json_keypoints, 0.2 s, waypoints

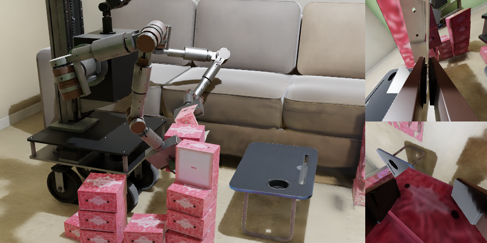R 412 -283 390, 38 55 -74, -84 -12 -53, 72. L 316 80 428, 33 -91 -24, -87 -20 -44, 3. Camera 944 -1739 1142, -32 88 -34, 94 34 0
{"right": {"points": [365.4, -349.7, 478.7, 450.1, -277.7, 414.2, 373.0, -289.1, 365.6]}, "left": {"points": [276.0, 189.4, 456.7, 305.8, 77.5, 423.0, 326.1, 82.3, 433.2]}}

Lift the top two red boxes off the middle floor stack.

{"right": {"points": [370.4, -345.0, 478.5, 455.2, -273.0, 414.2, 378.1, -284.4, 365.5]}, "left": {"points": [277.5, 191.7, 457.0, 310.2, 80.5, 424.4, 327.5, 84.8, 433.5]}}
